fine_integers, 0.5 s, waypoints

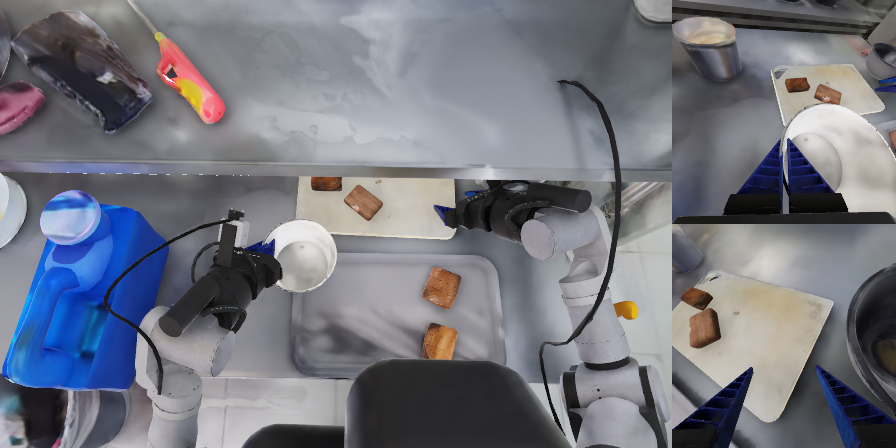R 522 -182 50, 55 45 -71, 47 -86 -18, 83. L 399 188 114, 76 -30 -58, -24 -95 18, 8. Camera 119 57 957, 35 1 -94, 2 -100 0
52154,-18233,5040,-25582,-5556,-9674,8256,39867,18818,11426,25616,-1988,12704,752

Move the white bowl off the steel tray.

52138,-18234,5040,-25588,-5552,-9684,8132,46330,29711,11466,27150,5403,14315,324
